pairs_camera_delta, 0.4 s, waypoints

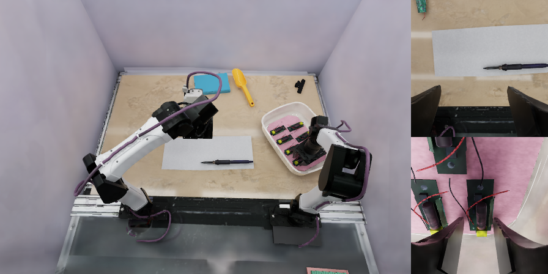R 420 101 1012, 17 40 90, 48 76 -43, 40. L -46 -21 807, 3 -15 99, 100 3 -2, 88. Camera 977, -2 -48 -88

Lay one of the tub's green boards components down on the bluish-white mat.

R: position x=-1 y=+4 z=-2 rotation rx=-1.6 ry=-0.6 rz=-0.1 grip=-31 | L: position x=+27 y=-11 z=+18 rotation rx=-2.8 ry=+15.9 rz=-11.0
